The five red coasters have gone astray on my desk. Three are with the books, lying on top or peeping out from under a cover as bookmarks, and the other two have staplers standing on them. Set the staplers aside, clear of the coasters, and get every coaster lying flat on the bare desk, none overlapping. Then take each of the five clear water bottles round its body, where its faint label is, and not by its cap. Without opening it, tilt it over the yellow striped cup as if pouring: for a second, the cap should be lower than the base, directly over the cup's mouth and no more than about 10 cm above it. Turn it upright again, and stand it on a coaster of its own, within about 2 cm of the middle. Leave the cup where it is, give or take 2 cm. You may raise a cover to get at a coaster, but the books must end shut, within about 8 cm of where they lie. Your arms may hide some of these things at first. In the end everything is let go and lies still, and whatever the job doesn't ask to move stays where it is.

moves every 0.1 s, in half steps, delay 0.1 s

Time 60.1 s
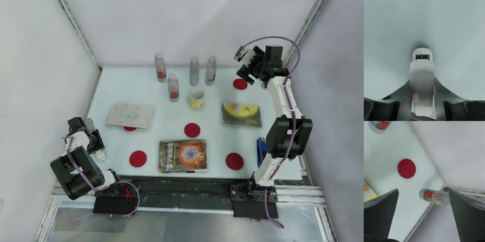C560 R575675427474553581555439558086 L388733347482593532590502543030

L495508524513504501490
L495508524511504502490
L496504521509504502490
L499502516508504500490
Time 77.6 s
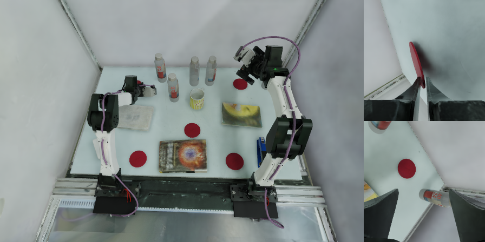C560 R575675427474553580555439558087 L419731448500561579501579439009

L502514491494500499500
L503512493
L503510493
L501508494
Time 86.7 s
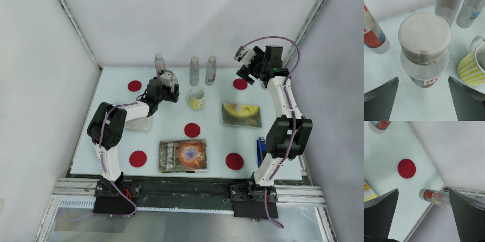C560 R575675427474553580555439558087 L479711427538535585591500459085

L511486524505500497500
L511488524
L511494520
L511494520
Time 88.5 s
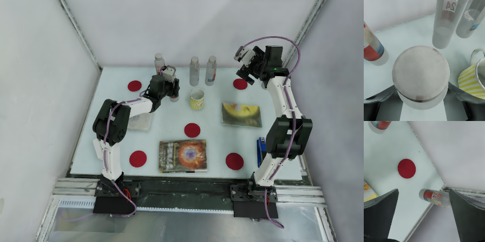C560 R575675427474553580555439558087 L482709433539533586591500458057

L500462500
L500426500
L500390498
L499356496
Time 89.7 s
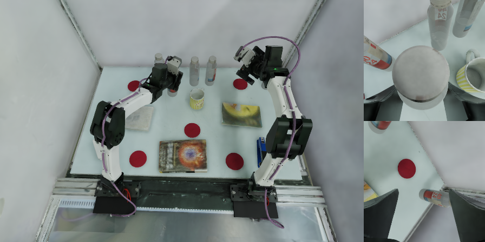C560 R575675427474553580555439558087 L486695432540540583585518450057

L533420511547522539490
L536428517547520539490
L541436520545520539490
L544448523546518541490
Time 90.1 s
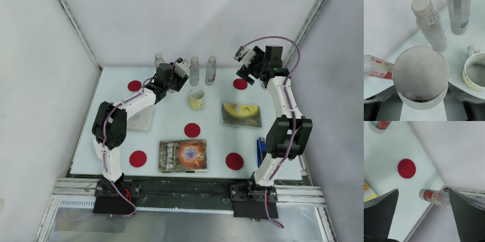C560 R575675427474553580555439558087 L491693432543537582572541444057

L546458525546518541490
L546460525545518537490
L544454525544516533490
L538444524542512526490
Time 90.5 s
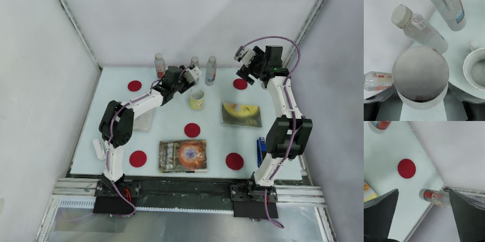C560 R575675427474553580555439558087 L497697433543539581556559442057

L532436524539510518490
L527432523537508512490
L523432522535506509490
L523436520532506507490
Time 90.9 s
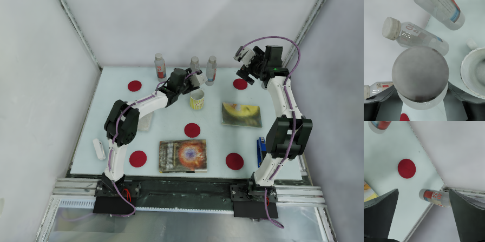C560 R575675427474553580555439558087 L501698434544538582543571444057

L525440519530506508490
L526440517530506506490
L522438516540512526490
L516436515551520546490
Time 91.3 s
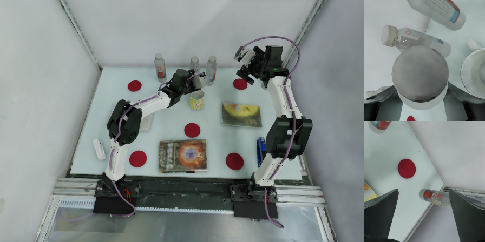C560 R575675427474553580555439558087 L503699435544538582535577446057

L511434514559526563490
L507436513563528572490
L505444511564530578490
L502456508563530582490
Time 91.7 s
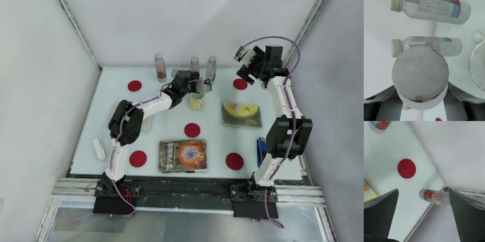C560 R575675427474553580555439558087 L504696436545535582500592461057

L503460505563530584490
L505460503563532584490
L505458503552524560490
L505454503539516537490
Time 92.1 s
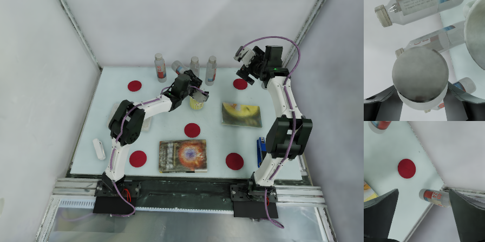C560 R575675427474553580555439558087 L504697436545536582463591480057

L505452505528508514490
L503454503523504503490
L503456503520502498490
L501458504518502496490
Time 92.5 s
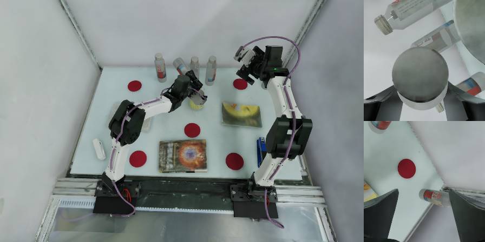C560 R575675427474553580555439558087 L505696436545535582451587489057

L501462504515500495490
L500468502511500495490
L498472500509500494490
L498478500505500497490
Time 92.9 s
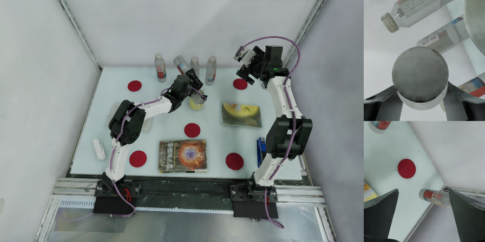C560 R575675427474553580555439558087 L505693437546531583451587494057

L498484498
L498484500
L498486500
L498486498
L498486498
L498486500
L498488500
L498488500
L500488498
L500488498
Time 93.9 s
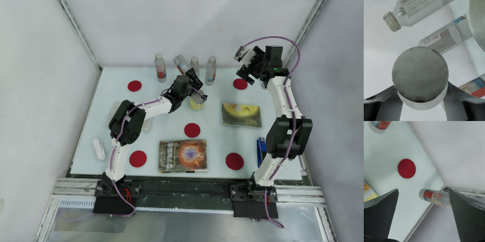C560 R575675427474553580555439558087 L505693437546530584452587495057

L498492500
hold
hold
L500506500
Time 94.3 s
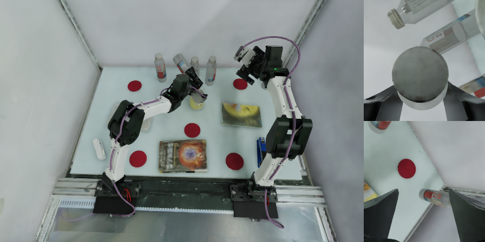C560 R575675427474553580555439558087 L505691437546529584452588496057

L502506500
L500506500
L500504502
L500504502
hold
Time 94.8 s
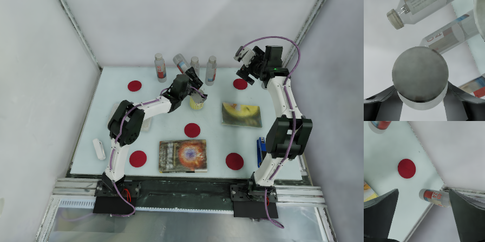C560 R575675427474553580555439558087 L505691437546529584452588496057

hold
hold
L502500502483490467490
L500500502465480434490
L500500502451472404490
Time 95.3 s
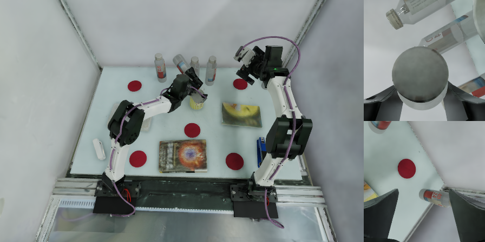C560 R575675427474553580555439558087 L505691437546530584457590492057

L502502500443466390490
L502506498438464385490
L501510496435464381490
L470506494448466403490
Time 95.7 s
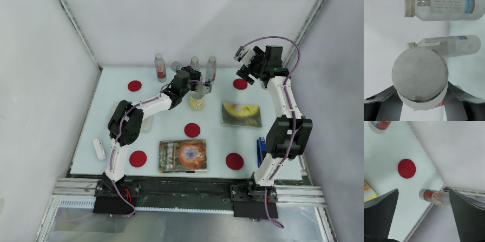C560 R575675427474553580555439558087 L505690437546528584505594466057

L441504490461466425490
L432500488473472451490
L414496490479472462490
L408496491484472465490
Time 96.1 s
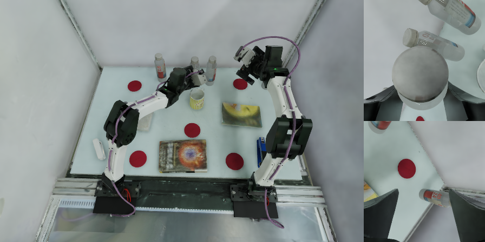C560 R575675427474553580555439558087 L498689436541528587544577454057

L418504489485476470490
L415508494485476470490
L412504499487476470490
L420506499488478472490
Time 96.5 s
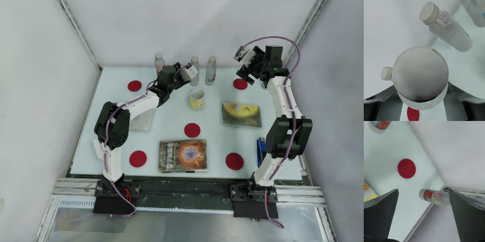C560 R575675427474553580555439558087 L485688436534528590559568456057

L415504502489478470490
L415504504489478470490
L423510504488480472490
L422512509487482470490
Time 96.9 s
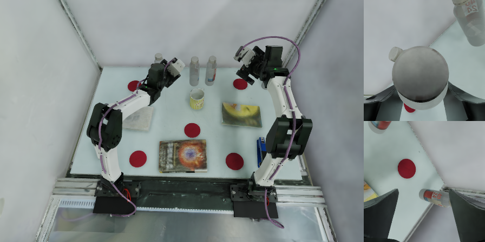C560 R575675427474553580555439558087 L472686437526528592571559462057

L423514513487482470490
L427518512487484470490
L424518519487484470490
L425516522489484468490
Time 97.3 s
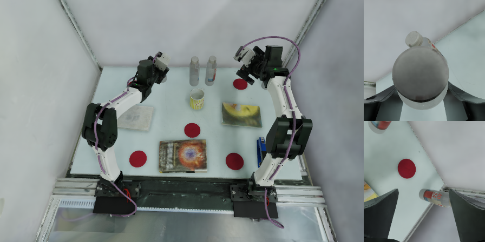C560 R575675427474553580555439558087 L457686441517528594583547471057

L428512526489486468490
L430508534491486467490
L431508540493486467490
L436518543493486467490
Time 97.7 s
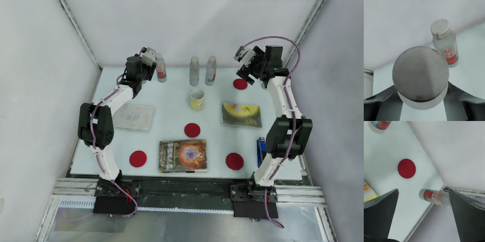C560 R575675427474553580555439558087 L443683445511527596592534480057

L436544545488486466490
L436568547485486467490
L442578543483488467490
L441584541485486467490
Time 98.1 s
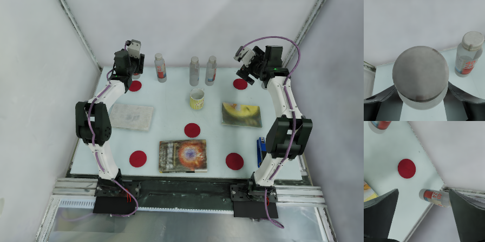C560 R575675427474553580555439558087 L430683452504527596597521490057

L444584543486486466490
L450578542488486466490
L465584536490488472490
L481588525491492479490
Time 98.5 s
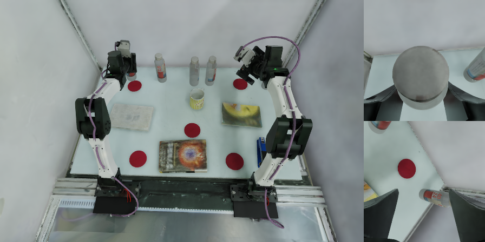C560 R575675427474553580555439558087 L420690457498530595600508499057

L496586519495496485490
L499578516497496488490
L503574514498498490490
L504576509496498493490
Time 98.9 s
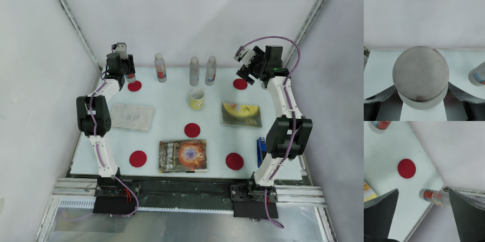C560 R575675427474553580555439558087 L418695458497531595600504502057

L503578505494500493490
L503580503493500495490
L502580502493500495490
L504580501493500495490
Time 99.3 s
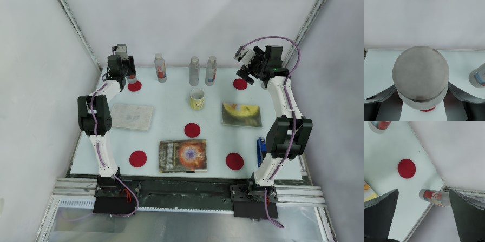C560 R575675427474553580555439558087 L418698459497530595600502503057

L504578501493500495490
L504572501493500495490
L502566502493500495490
L502562502493500495490
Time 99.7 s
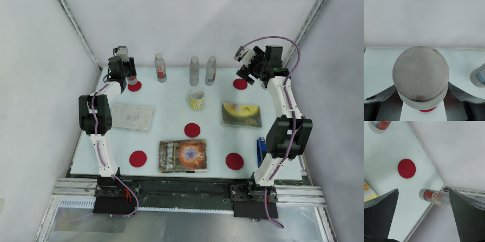C560 R575675427474553580555439558087 L418700459497530595600502503057

L502560500493500495490
L504560499493502495490
L504562499493502495490
L504558499493502497490
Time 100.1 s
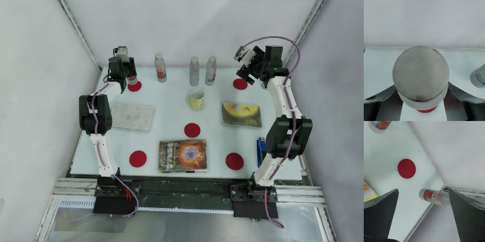C560 R575675427474553580555439558087 L418702459497530595600502503057

L504542499493502497490
L504514499
hold
L504500499
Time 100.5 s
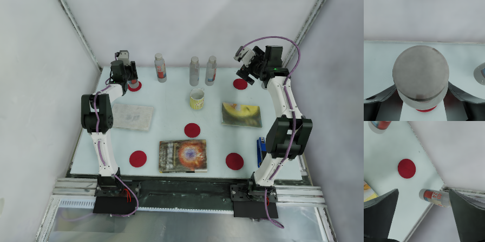C560 R575675427474553580555439558087 L418708459497533594600501503057

L504500499
hold
hold
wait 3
R482522510497498513500 L498500498500498500531
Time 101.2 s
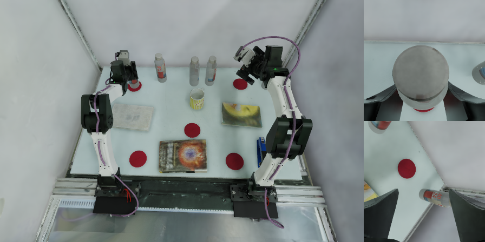C560 R575675427474553580555439558087 L418708459498533594600500502057

R462542521493498526500 L500500500500498500531
R464544522493498526500 L500500500500498500528
R455560528489496535500 L498496472
R447572528486494540500 L496490446
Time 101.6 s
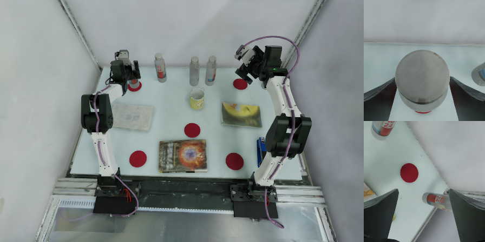C560 R573677428471552580559444558087 L419707459498531595600500502087

R438570528485492544500 L497466429
R438568526485492546500 L497420429
R445554520488492539500 L497394449509498502500
R443550521490492539500 L516410443504500501500
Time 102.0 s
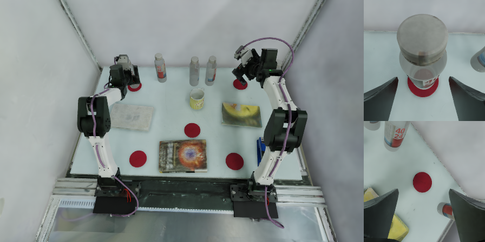C560 R567686433459550577568461562087 L418703450498532595600500502087

R441550521490492539500 L538452432494502501500
R445550520490492537500 L546496431486504501500
R441558519488492537500 L568518436484508501500
R441558519488492537500 L572522447488512503500
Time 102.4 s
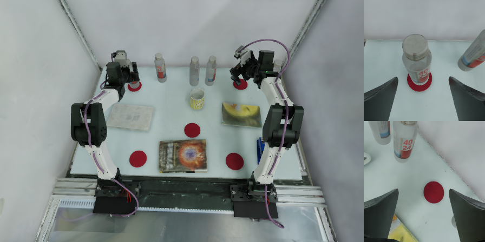C560 R562691436451545575573474563087 L425695443502531595600500499087

R443554519489492535500 L568520455490512502500
R454542512492492528500 L548512465495508503500
R457538509493492524500 L539502483498506502500
R461532509494494522500 L533496493500506502500
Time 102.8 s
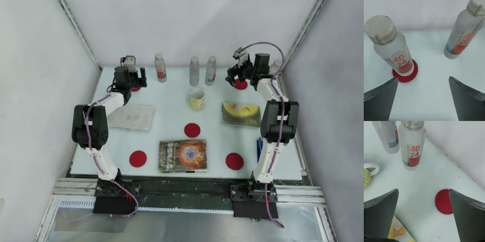C560 R557696438445541572575486565087 L434700438508535593600500492087

R461532509494494520500 L533494501502506502500
R462538506494494518500 L533496503502506502500
R466538503493494516500 L532498505502506502500
R470536502493494514500 L530502506502506502500
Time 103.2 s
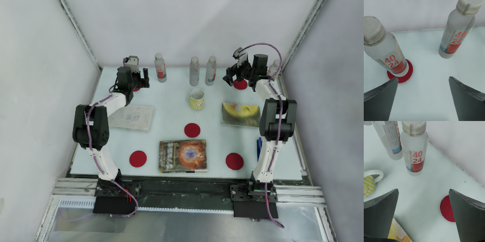C560 R554698440441537572575492565087 L437699438510534594599500489087

R472534502492494512500 L526506509500506502500
R472534502492494512500 L526510509500506502500
R472532502494494511500 L529514510498506502500
R474528502496494509500 L524510509500506502500
